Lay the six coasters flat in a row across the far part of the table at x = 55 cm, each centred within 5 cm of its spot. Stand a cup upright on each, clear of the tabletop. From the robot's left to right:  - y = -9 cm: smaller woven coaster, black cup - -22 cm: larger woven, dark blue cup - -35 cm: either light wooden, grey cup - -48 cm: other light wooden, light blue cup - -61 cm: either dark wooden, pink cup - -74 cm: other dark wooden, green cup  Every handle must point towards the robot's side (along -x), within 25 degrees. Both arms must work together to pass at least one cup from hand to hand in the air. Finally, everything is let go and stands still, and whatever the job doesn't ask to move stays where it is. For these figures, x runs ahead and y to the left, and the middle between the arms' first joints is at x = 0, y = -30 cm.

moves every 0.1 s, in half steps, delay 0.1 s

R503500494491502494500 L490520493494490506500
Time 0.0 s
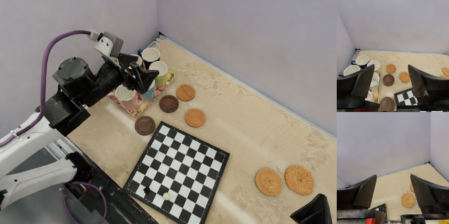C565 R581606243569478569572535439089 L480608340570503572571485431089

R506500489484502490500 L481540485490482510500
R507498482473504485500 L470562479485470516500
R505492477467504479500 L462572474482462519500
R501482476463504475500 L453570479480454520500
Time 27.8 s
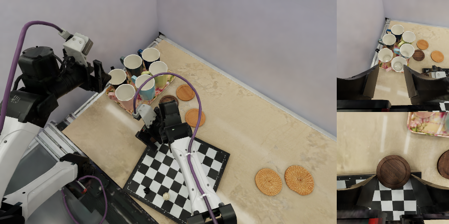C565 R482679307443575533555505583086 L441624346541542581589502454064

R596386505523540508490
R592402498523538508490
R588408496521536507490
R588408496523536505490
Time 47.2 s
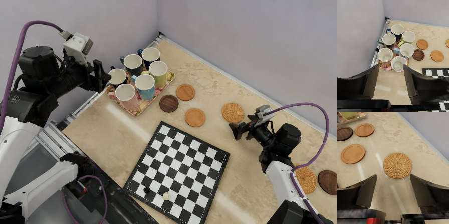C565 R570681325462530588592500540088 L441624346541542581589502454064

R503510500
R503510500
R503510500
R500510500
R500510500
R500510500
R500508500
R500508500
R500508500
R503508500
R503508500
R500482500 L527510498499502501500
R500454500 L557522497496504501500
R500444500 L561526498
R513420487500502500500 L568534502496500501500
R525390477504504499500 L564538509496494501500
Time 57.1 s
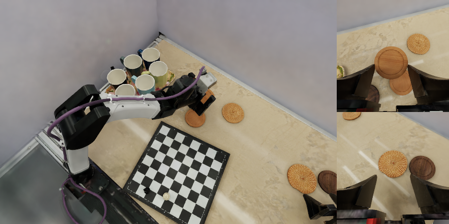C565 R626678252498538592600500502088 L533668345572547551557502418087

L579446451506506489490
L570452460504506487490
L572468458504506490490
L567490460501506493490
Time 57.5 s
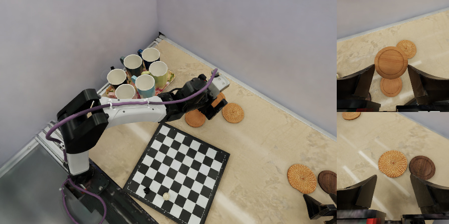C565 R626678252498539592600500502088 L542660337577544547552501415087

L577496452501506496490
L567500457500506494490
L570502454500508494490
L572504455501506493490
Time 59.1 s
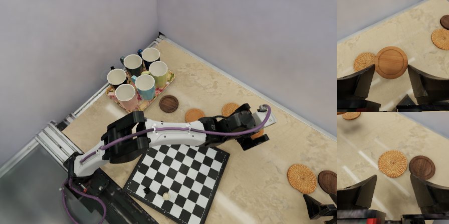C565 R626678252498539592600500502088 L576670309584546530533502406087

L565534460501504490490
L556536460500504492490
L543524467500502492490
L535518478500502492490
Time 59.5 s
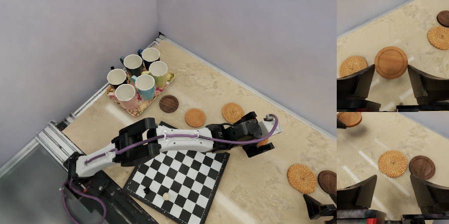C565 R626678252498539592600500502088 L583677303585546527530502405087

L530514487501500490490
L528514491500500489490
L527518490501500490490
L527518490500500489490
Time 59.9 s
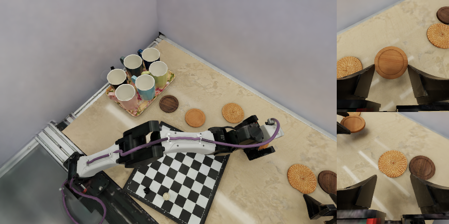C565 R626678252498539592600500502088 L583680302584547527529502404087

L530512487501500487490
L530506487501500484490
L532502484501500484490
L532494487503500483490
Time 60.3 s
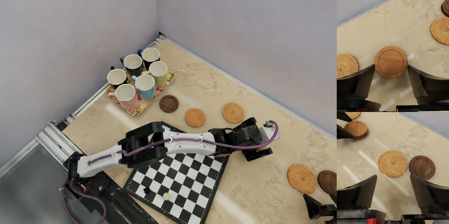C565 R626678252498539592600500502088 L584684302583549526529502404087

L532490490503500483490
L530486493501500482490
L530482493501498482490
L530482493501498482490
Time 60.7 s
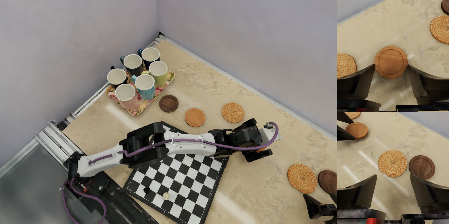C565 R626678252498539592600500502088 L584685301583549526529502404087

L527484493503498483490
L525486494501500484490
L518486496501500487490
L514484500501500490490
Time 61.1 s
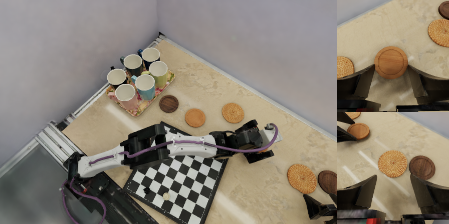C565 R626678252498539592600500502088 L586685300585545526529501404087

L509484503501498493490
L506488503
L501496501
hold
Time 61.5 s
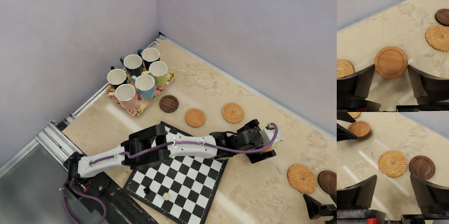C565 R626678252498539592600500502088 L588683301587541527530501405087

L497504500
L496506499
L497506497
L497506497
L497504500
L497506500
L497506500
L497506500
L497504500
L497504500
L497506500
L497504500
L497504500
hold
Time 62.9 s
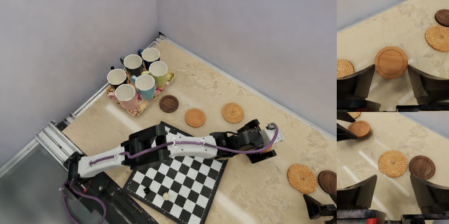C565 R626678252498539592600500502088 L588683300587542527530501405087

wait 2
R499478518497506500500 L499510501
R499456538494512500500 L499520501
R501446545494514500500 L500522500
R505412538496514496500 L500528500
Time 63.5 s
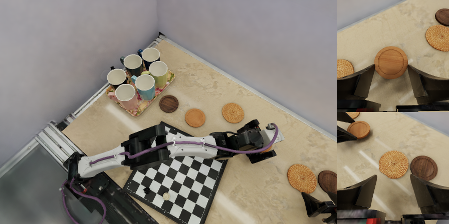C565 R623679256499542591600503500088 L587684300586542527530501405087

R517382522499514493500 L501528501
R521362510498516490500 L501522501
R514390503499512493500 L504512501
R500430469500504500500 L504504501
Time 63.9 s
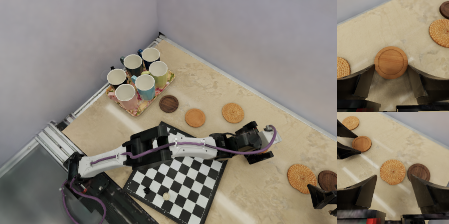C565 R626664260505542591600498495088 L587688300586544527530501405087

R494468438501496504500 L504504501
R493486415503490506500 L501504501
R495510428507488501500 L501504501500500494514
R491532455510486498500 L501504501
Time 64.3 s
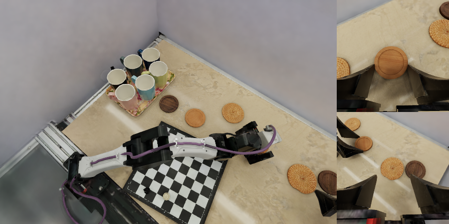C565 R628663250505544590600501494088 L587687300586543527530501405087

R484556482511484497500 L501506501
R477554497510484498500 L499508501
R486570506508488500500 L497510500
R494574511508492497500 L494510500
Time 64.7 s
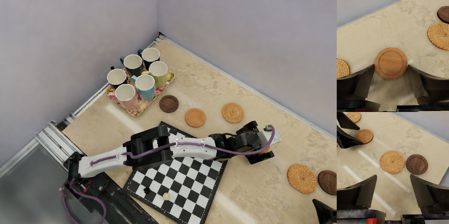C565 R626671248501542591600501499088 L588687300587541527530500405088

R499556513508494497500 L494510500
R495560517507494499500 L497506500
R495554523507494499500
R493558527508494497500 L486476497
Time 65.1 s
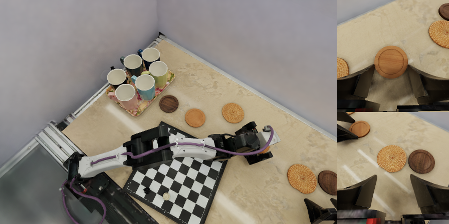C565 R627681249501541591600499500088 L587688300587541527530500405088

R490566524507496501500 L472454492
R490548516506496503500 L472452492
R493524510506498503500 L470434490
R496504507 L479420490
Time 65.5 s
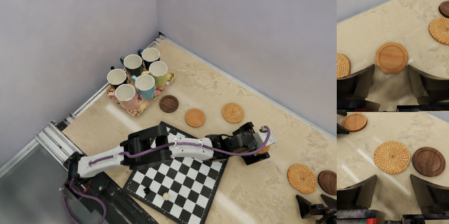C565 R626689252500541591600499501088 L584689300586543527530501405088

R494498506 L482408490
R490502504 L484398490
R487504502503496506500 L496398493
R487504502503496506500 L501408493
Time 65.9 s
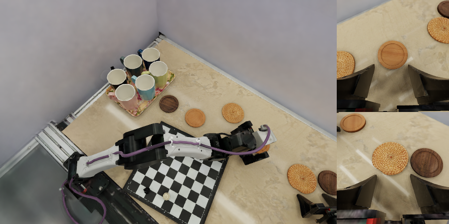C565 R627689252501539592600498500088 L582683300586543527530500405088

R487504502 L506420494
R490506502 L507424496
R492506500 L513414496503502494500
R494504500 L517404497503502491500
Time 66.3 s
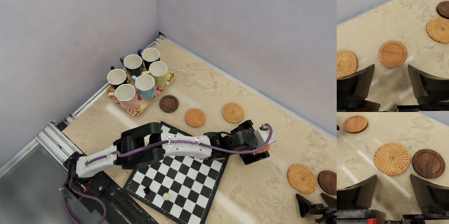C565 R626689253499538592600499502088 L581682299585546527530501405088

L518406498501502490500
L514412497503502491500
L511422497503502491500
L510426496503502491500
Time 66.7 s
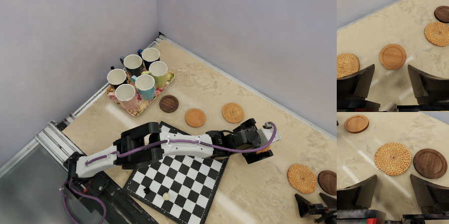C565 R626689253498538592600500502088 L582680300585546527530501405088

L510428496503502491500
L510426496503502491500
L510426496503502491500
L510428496501502490500
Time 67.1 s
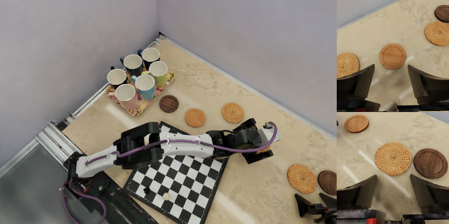C565 R625689253498538592600500502088 L582679300585546527530501405088

L507438496501502490500
L506456497501500493500
L503482497
L501506499
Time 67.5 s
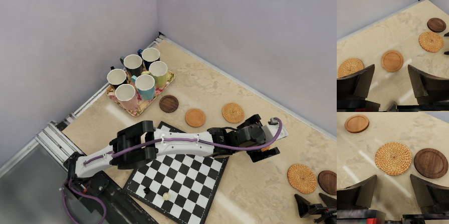C565 R625689253498538592600501502088 L584668299587540527530500405088

L496522499
L496522501
L497520503
L497520503
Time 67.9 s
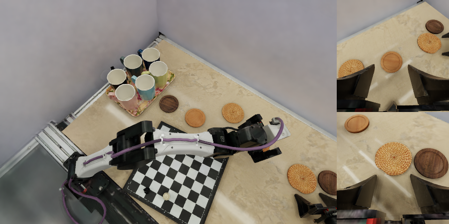C565 R625689253498538592600501502088 L584668299587541527530500404088

L497520503
L497520503
L497518503
L499518501
L499518501
L499518501
L497518503
L499518501
L499516501
L499516501
L499508501
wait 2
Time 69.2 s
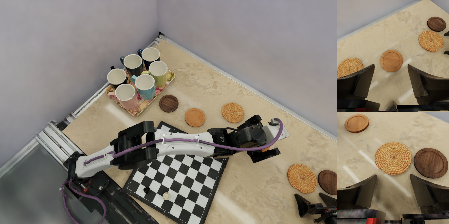C565 R625689253498538592600501502088 L583671299587542527530500405088

hold
R503508500
R501516501
R500522506
R502528510
R500530517
R500528520
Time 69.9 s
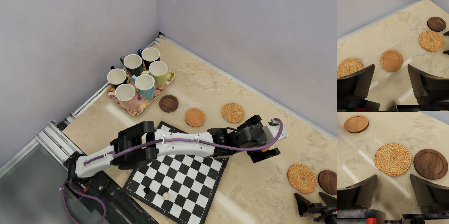C565 R625689254498537593600500503088 L583671299587542527530500405088

R499526524
R499522530
R502522533494504500500
R505522535494506500500 L500496500
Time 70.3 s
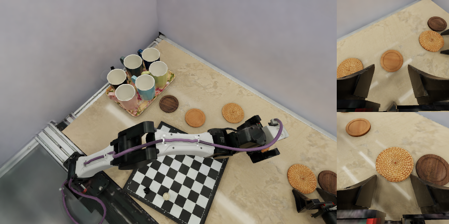C565 R624689258496536593600500504088 L583671299586542527530500405088

R509522537494510500500
R512522539494512500500 L500496500
R513522544494512500500 L500494500
R515522548494514500500 L500494500
